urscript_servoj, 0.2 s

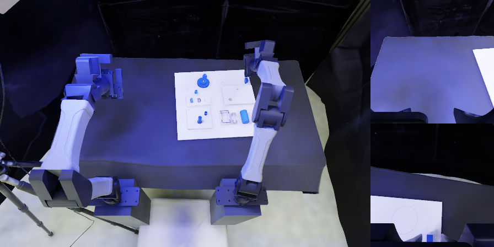R joints -11 130 107 -25 -12 -15, 563 -342 66, 68 7 -73, 13 -99 3, 32. L joints 0 73 72 -41 0 1, 340 247 227, 74 0 -67, -2 -100 -2, 73. Camera -162 -27 917, 47 0 -88, -1 -100 0
servoj([-0.1982, 2.2689, 1.8619, -0.4288, -0.2111, -0.2695]) # right
rq_move(144) # right
servoj([-0.0066, 1.2719, 1.2600, -0.7234, 0.0002, 0.0167]) # left
rq_move(2) # left

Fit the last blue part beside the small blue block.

servoj([-0.1979, 2.3137, 1.8455, -0.4324, -0.2119, -0.2681]) # right
rq_move(145) # right
